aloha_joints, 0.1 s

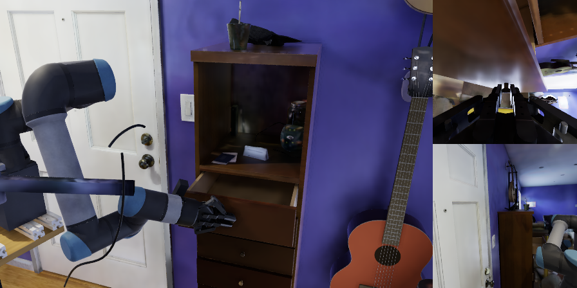R joints -281 -22 87 -205 -36 -110, 781 193 -50, 58 72 -38, 43 12 89, 14. Camera 1214 -542 493, -51 79 -35, 84 54 0
[-4.900, -0.380, 1.527, -3.575, -0.620, -1.922, 0.17]

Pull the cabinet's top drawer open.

[-4.901, -0.380, 1.527, -3.574, -0.620, -1.922, 0.04]
